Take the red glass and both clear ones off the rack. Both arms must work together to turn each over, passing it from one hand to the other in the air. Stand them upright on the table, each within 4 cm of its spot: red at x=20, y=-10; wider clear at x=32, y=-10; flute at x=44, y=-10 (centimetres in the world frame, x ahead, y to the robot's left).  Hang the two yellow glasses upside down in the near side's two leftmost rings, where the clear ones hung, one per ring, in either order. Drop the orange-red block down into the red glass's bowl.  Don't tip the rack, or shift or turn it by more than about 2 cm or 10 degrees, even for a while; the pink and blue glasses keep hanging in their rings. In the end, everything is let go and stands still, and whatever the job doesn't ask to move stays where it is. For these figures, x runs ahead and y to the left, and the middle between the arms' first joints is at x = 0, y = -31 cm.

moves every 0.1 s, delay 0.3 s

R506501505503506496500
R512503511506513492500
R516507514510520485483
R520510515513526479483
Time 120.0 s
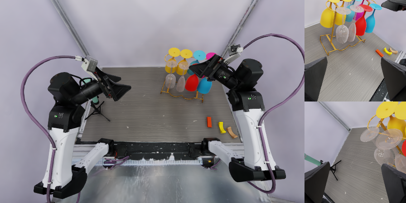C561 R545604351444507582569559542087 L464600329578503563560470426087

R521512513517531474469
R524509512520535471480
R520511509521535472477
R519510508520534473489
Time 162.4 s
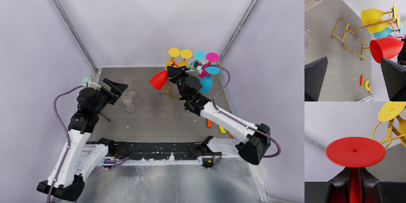C561 R512618369478490597555581520011 L453631342533521592548412503086

R438497509479489533490 L500456503508483467500
R444495507482489529490 L500461501507485471500
R460492504489493521490 L502473500504491480500
R473488503494496515490 L507482499502496488500
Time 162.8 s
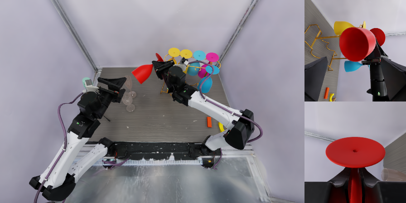C561 R494616374471499596526596509011 L457620341525508596520402502086

R484491500497498509490 L503486500502498493500
R491494498499498506490 L500486500503498495500
R494499496499499504490 L498484498504499496500
R495501496 L498484498505499496500
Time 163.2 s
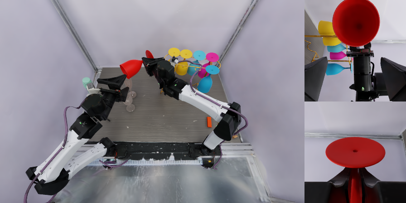C561 R481613377465502594505600500011 L460616341520504598504400503086

R495502496 L499484498505500496500
R495502496 L499484498505500496500
R495502497 L499486498504500497500
R497502498 L499488498503500498500
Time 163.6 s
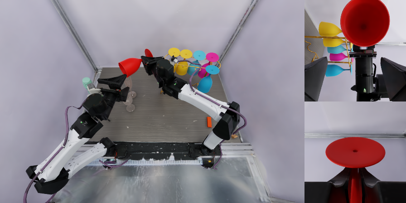C561 R481612377465502594502600499011 L460616341519504598503400503086

R499502500 L499491498
R500502501 L499495498
R500502501
R500502501
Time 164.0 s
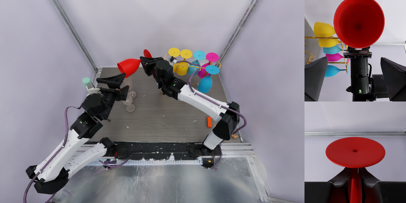C561 R480612376464502593501600499011 L460613341519501598500400500086

R500502501 L500502501
L500503501
L501502501
L501502500
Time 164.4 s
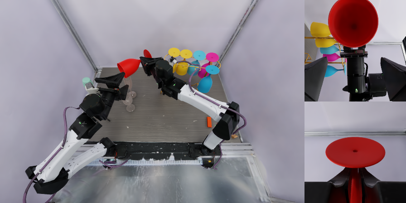C561 R480612376464502593502600498011 L460611341519499598499400499086

L501502501
L500503501
L500502501
L500502501
L504498502501502500500
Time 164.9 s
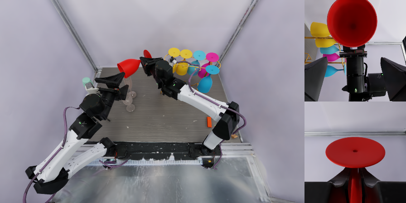C561 R479612376464502593501600499011 L460611341519499598499400499086

L506493505502504499500
L507491513503504499500
L507488520504504498500
L507489526504503498500
L508489529504503498500
L509489530504503498500
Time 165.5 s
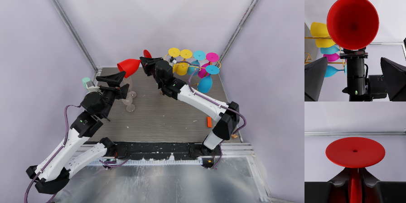C561 R479612376464502593501600499011 L461611344519499598500400500086

L508488529504503498500
L507490526504502498500
L505490522504502499500
L502492515503501499500
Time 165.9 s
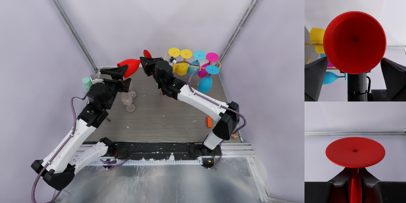C561 R479612376464502593501600499011 L463613356519502598501400502086

L499496510501500500500
L498497504
L498497501
L499497500
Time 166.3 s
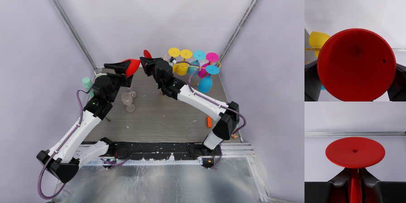C561 R480613376464502593502600499011 L464614362519502598501400502086

L499497500
L499496500
L499497500
L500497500
L500497500
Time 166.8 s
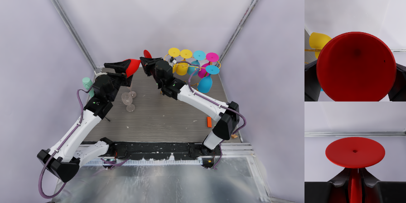C561 R480613376464502593502600499011 L464614363519502598501400502086

L500497500
L500497500
L500497500
L500498500
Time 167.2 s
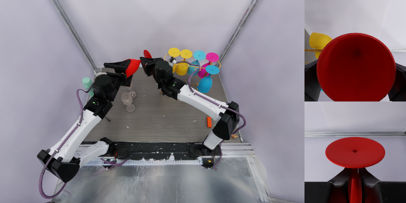C561 R480613376464502593502600499011 L464614363519502598501400502086

hold
hold
hold
hold
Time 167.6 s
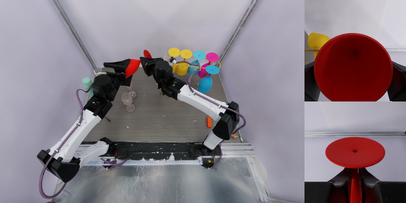C561 R480613376464502593502600499011 L464613363519501598501400501086

L500501500500500500460
L500501500500500500460
L500501500500500500460
L500501500500500500460
L500501500500500500460
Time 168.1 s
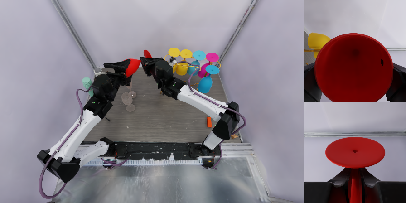C561 R480612376464502593501600498011 L464613363519501598501400501080

R500500500500500499529
R500499500500500499529
R500499500500500499526
hold
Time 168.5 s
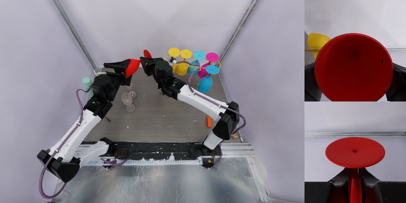C561 R480612376464502593501600498013 L464613363519501598501400501081

hold
hold
hold
R504500496500501499500
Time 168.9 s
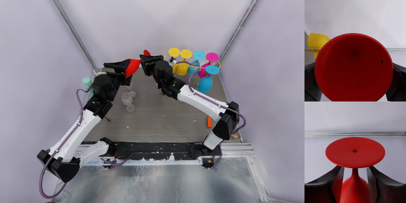C561 R480612376464502593501600498039 L464613363519501598501400501081

R507502493500502499500
R513508480499502495500 L502504499499501501490
R519514468499501492500 L504506498498502502490
R531520454499498485500 L506513495497505506490
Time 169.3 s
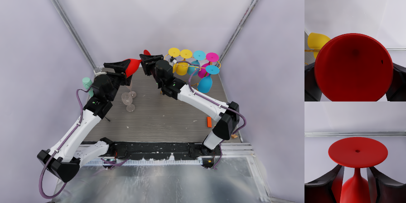C561 R480612376464501593501600499039 L464613363519501598501400501081

R540521446500495481500 L507520491496508511490
R553534448498492473500 L505532483494514519490
R562546453497491467500 L501544476493517526490
R568559458495490463500 L495553467492521533490
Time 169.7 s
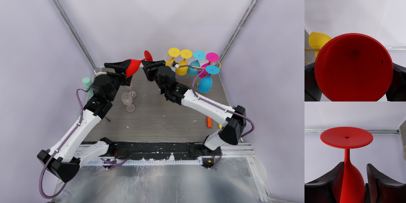C561 R486617365463506593511599498039 L465613362522502598504400501081

R572569463493490460500 L494559460492524538490
R572573465490489460500 L492561457492526540490
R571573464488488461500 L491564456491526541490
R569573463486487462505 L489564457491526541490
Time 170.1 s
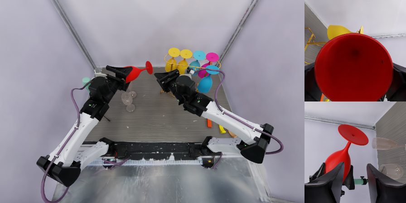C561 R506626351459518590538592499039 L462623356534512593530404502081

R569573461484486464505 L488564457491525541490
R567571461483486465500 L484563458491523541490
R566569461482485467500 L481560459491522541490
R564568463481485468500 L479557460492521542490
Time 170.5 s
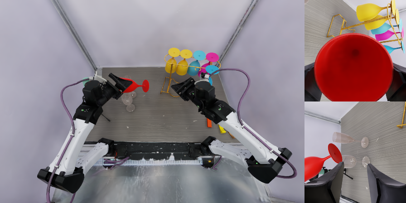C561 R530640343463537585566575496043 L457637346544531584563422496081

R563566465480485470500 L478555461492521542490
R564565468479486471500 L479553464493520541490
R564563469479487472500 L478552466494519542490
R567564473477489472500 L481552471495518540490
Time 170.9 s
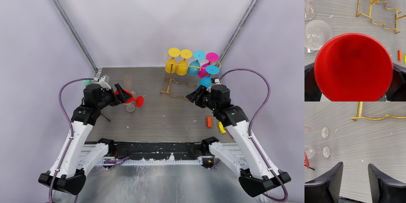C561 R550653337472555578583555491043 L452650338544549575583446486081

R570565475475491473500 L481552475495517538490
R570564481475492475500 L486547483497513531490
R568562485476494477500 L491541490499510524490
R554557485478495482500 L495535493499507516490
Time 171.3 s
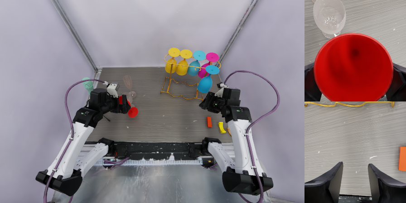C561 R576669331491576564596524485043 L449663330537566565592482466081

R544549487482497486500 L497528496499504509490
R525536487487498493500 L496521495498501506490
R512527487490500498500 L497518492496500504490
R504517489493500500500 L497512492497500503490
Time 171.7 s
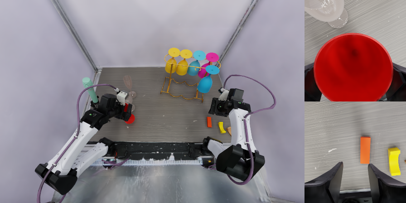C561 R592684328501589546599506485043 L448674327531574560590497457081

R501512491495501501500 L496509493497500502490
R501511492496501501500 L496507495
R501510492496502501500 L497505495
R500510492496502501500 L497505495
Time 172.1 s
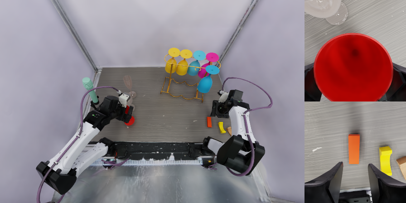C561 R596690327504592539599502487043 L448678326530576558589498455081

R500510492496502501500 L497506495
R500509492497502501500 L496505495
R500506494 L497504496
R500502497 L498503497
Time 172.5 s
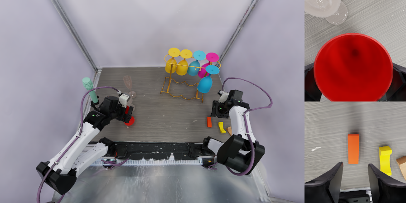C561 R596691326503593538599502486043 L448678326530576558589499455081

L498503497
L498503497
L498502497
L499501498
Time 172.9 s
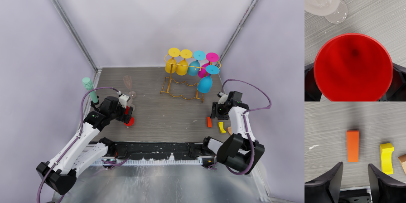C561 R596693324503593536599502485043 L447679325530576558589499455081

hold
hold
hold
hold
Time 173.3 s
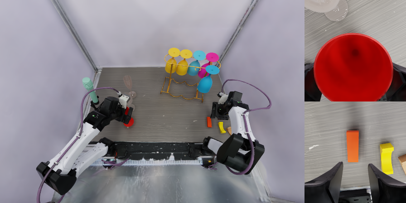C561 R596693324503593536599502485043 L447679325529577557589499455081

R501504502497500499500 L502499504502500499490
R503508503494501498500 L503500508504500498490
R502519505487501499500 L503505508504499498490
R501528507482501501500 L503509508504499498490
R500531511481500501500 L503509507504499498490
R502530514482500501500 L502508507504499498490
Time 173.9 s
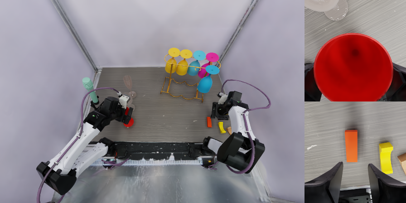C561 R597694324504595532599501484043 L447680325529577557589499455081

R502524515487500500500 L502505506503499498490
R502520514491500500500 L501503505502499499490
R501515510494500500500 L501502503
R501512508495500501500 L500503501
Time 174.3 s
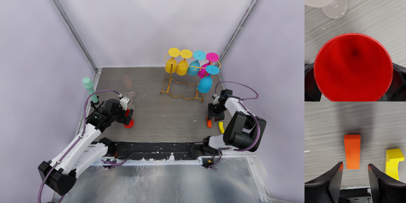C561 R596707326500600508599501485043 L446685324529577557590499456081

R500509505495500501500 L500503501
R498506503495500502500 L500503501500500500490
R498503501496499501500 L500503502
R498500502 L500503502
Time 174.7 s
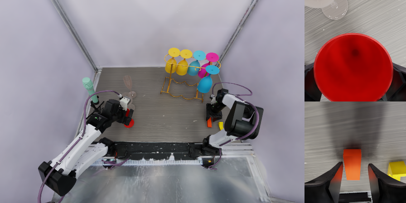C561 R596712327499600502599501485043 L446685324529576558590500456081

R498499502 L500502502
R498498501 L501502502
R499499501 L501502501
L501501501
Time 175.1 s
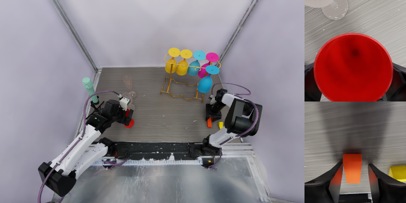C561 R596713327498600500599502485043 L446685324529576558590500456081

hold
R499499498
R499499497
R499499497
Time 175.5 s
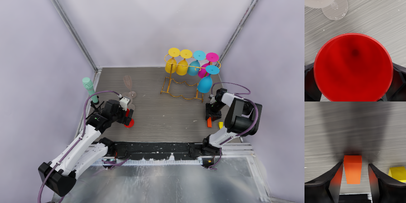C561 R596713329499600501599502486043 L447685325529576558590500456081

R499499497
R499500498
hold
hold
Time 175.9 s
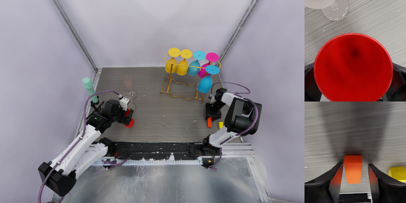C561 R596712328498600500599502486043 L447685325529576558590500456081

hold
R500500500500501500460 L500501499499500500514
R500500500500500500460 L500501499499500500507
R500500500500500500471 L500501499499500500507
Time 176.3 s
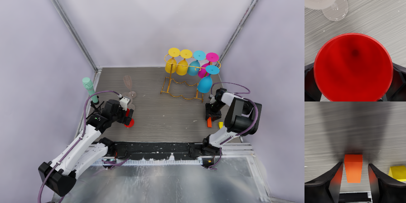C561 R596712328498600499599502486043 L447685325529576558590500456081

R500500500500500500476
R500500500500500500476 L500496501
R500500500500500500476 L500496501
R497495495498500501490 L497497493498500501500
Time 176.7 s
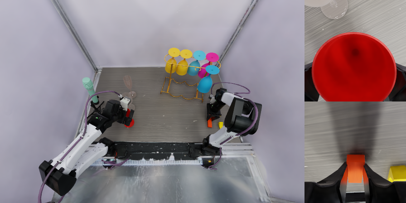C561 R596712328498600499599502485025 L446687325528578556590500456086

R495490490496500503490 L494498486495500502500
R493478487499499503490 L490493476493501503500
R492466487504498503490 L489485469493502502500
R484451483512495502490 L490468466496504499500
R476440479518491501490 L492456464499506497500
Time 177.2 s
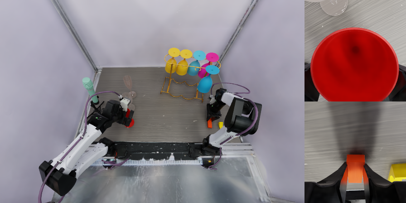C561 R595711326497600495599502485025 L445688322527580554590500456086

R463439472521486499490 L499440469505511491500
R453445465520483498490 L506431473509515487500
R442454470521482498490 L513420483516519481500
R438459477522484499490 L521413491520523478500
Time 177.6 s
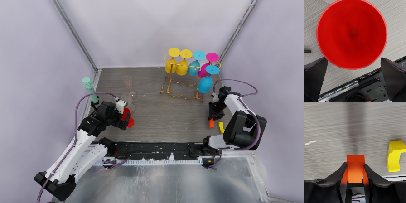C561 R591694323501599514600500491025 L443675314532577555588498453086

R428460494527484503490 L523407500525523477500
R423458508531484506490 L527401504529524476500
R415454516532483511490 L527400508529524477500
R408448522533482515490 L525399510529523478500
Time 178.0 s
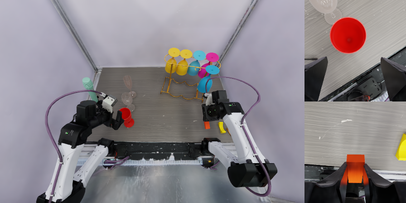C561 R570678315495592539598497519025 L443649314549556566583493445086

R402445523532480520490 L521394511530522480500
R397444521530478523490 L518391510532521482500
R394444517527476526490 L517394504531520483500
R391442511525473528490 L517400498529519485500
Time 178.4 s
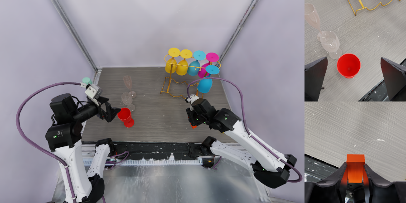C561 R542667313471579555586496551025 L446621320565526572575494434086

R392438508524472530490 L515420495521516487500
R392433505524470532490 L512441497514513489500
R395434502521469533490 L506467502505508491500
R398435497520469533490 L501486506499503492500
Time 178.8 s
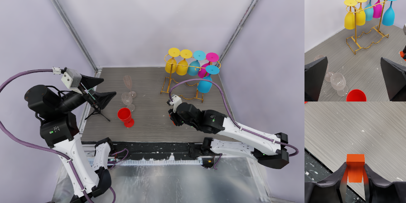C561 R514660314445563555570498572025 L450592323575494565566505425086

R409440496516472530490 L499499507494501494500
R419444495514475527490 L498505506492500495500
R442456498510482520490 L498504506493500495500
R461469501508489514490 L498504506493500496500
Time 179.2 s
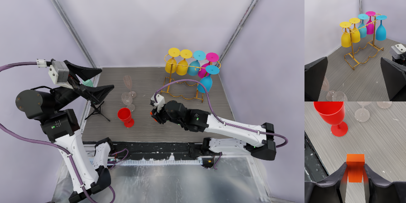C561 R490653314424546545551501586025 L451585322579486560561507421086

R478473501506493511490 L498504506494500496500
R486474502506496510490 L498504506495500496500
R489472501506496510490 L498503506495500496500
R489472502506497510490 L498503506495500497500
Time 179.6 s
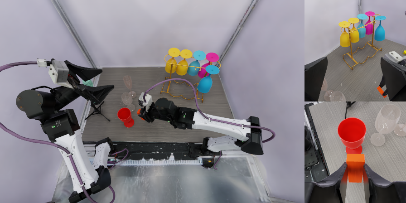C561 R475650314414537535538502592025 L451585322579487560561505421086

R490472502506497510490 L498502505496500497500
R490473502505497510490 L499501504497500498500
R491475502505498509490
R493480501504498507490
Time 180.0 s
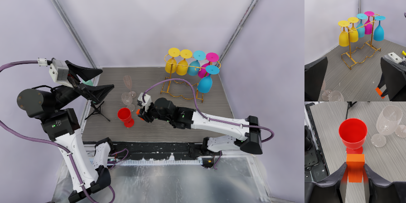C561 R474650314413536534537502593025 L451586324579487561561502421086

R495487500503499505490
R498493501501500503490
R500498500
hold
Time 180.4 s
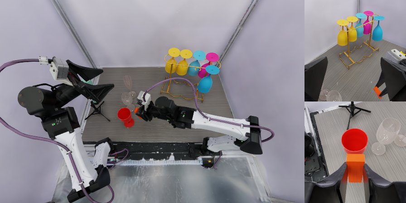C561 R472645314411530533535500594025 L451586324579487560561499421086

R501502500 L500498499
R501502500 L500498499
R501502500 L500498498
R501502500 L500498498
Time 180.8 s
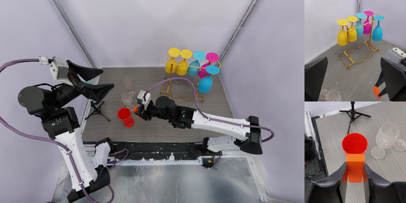C561 R471643314410527533535500594025 L451586324578487561561498421086

R501502500 L500498499
R501502500 L501498498
R501502500 L501498498
R501502500 L500498498
R495500502500500500490 L500499499
R488497504500500502490 L501499499
R473497509 L501499498
R460498514500500501490
R450498518
R448499519
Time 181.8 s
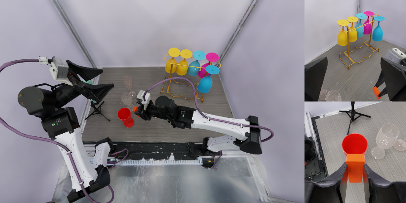C561 R469643315410527533535500594025 L451586324578487561561499421086

R450498517501499503490
R453496516502499505490
R462502513502499506490
R469507511503500506490
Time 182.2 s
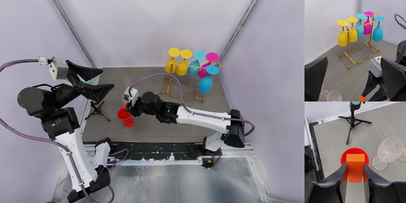C561 R454644321410528533535500594025 L451586324578487561561500421086

R480516507502500505490
R486521504502500505490
R492528502502500504490
R496537500501500501490
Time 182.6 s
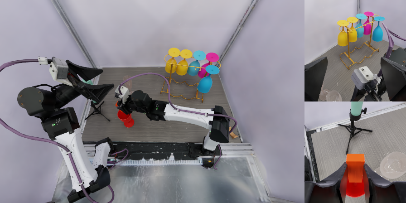C561 R445647324409526533535501594025 L451586324578487561561500421086

R497540500500499499490
R498537499500499498490
R500531499499499497490
R502528498499500496490
